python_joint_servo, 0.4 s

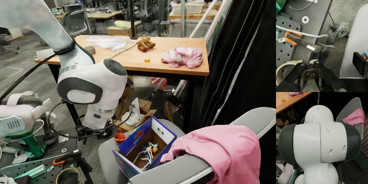R joints 8 6 11 -155 25 139 66, 277 152 -71, -39 17 -91, 88 37 -31, 56. Camera 370 -303 424, 19 80 -57, 96 -28 -7
arm.servo_j([0.140, 0.105, 0.200, -2.707, 0.429, 2.435, 1.160])
arm.gripper.move(0.056)

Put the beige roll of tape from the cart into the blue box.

arm.servo_j([0.075, -0.001, 0.134, -2.813, 0.356, 2.409, 1.098])
